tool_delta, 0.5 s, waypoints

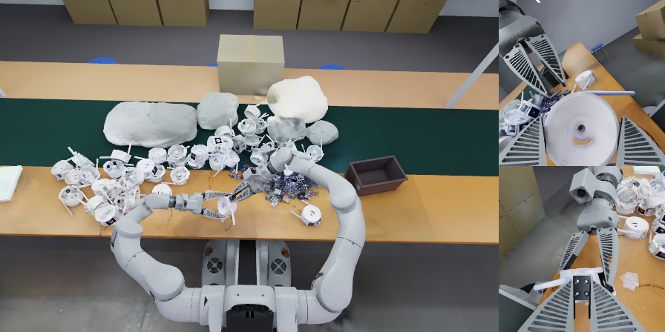R -44 1169 592, -67 70 -23, -33 -1 94, 21. L -95 1227 576, 95 30 8, -8 49 -87, 107. Camera 1373, 2 83 55, 100 -2 0

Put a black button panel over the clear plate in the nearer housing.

R501502494501509492496 L500500500500500500461
